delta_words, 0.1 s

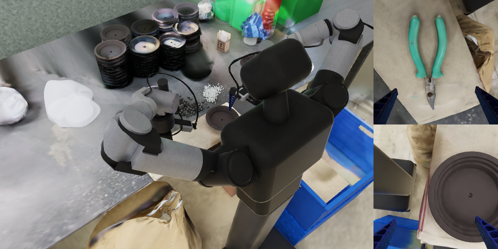R 224 907 794, -34 88 -34, -71 -1 70, 103. L -84 922 628, 9 100 2, 17 0 -98, 103. Camera 987, 0 78 63, 100 0 0

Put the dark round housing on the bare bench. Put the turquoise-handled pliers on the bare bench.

R right 0 tipaway 0 close 3 L right 0 tipaway 0 close 2
